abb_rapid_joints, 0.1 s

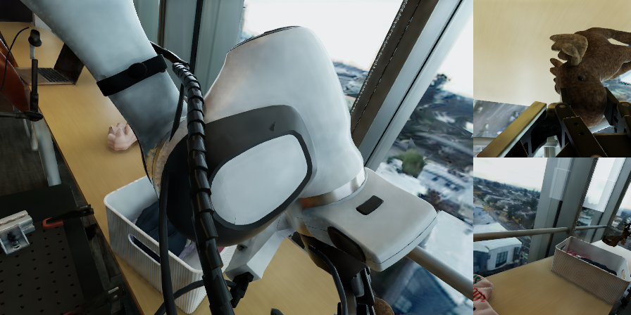R joints -12 21 -26 -119 -26 175 49, 585 -425 275, 39 -49 -78, 83 55 7, 36. Camera 304 -414 552, 61 63 -49, 78 -58 22
MoveAbsJ [-11.8,20.8,-26.4,-119.3,-26.1,174.5,49.4], vmax, fine, tool0;
g_MoveTo 36.3;

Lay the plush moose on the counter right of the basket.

MoveAbsJ [-21.8,30.0,-18.3,-109.3,-21.5,175.2,42.1], vmax, fine, tool0;
g_MoveTo 0.3;
